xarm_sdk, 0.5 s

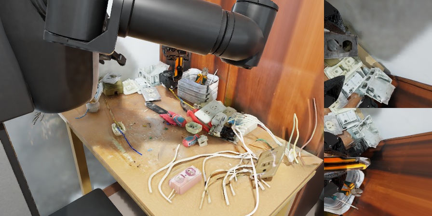R 508 75 198, 63 49 -60, 64 -76 5, 31. L 347 318 138, 58 42 -70, 59 -80 0, 82. Camera -183 -643 595, 54 65 -53, 77 -64 0
right.set_servo_cartesian([508.4, 74.7, 197.8, 175.7, -52.8, 43.6])
right.set_gripper_position(290)
left.set_servo_cartesian([347.2, 317.8, 138.1, 179.6, -45.9, 36.8])
left.set_gripper_position(759)

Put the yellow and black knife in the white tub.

right.set_servo_cartesian([550.4, 84.0, 215.4, 177.4, -66.0, 26.0])
right.set_gripper_position(114)
left.set_servo_cartesian([347.2, 317.9, 138.2, 179.6, -45.9, 36.7])
left.set_gripper_position(752)
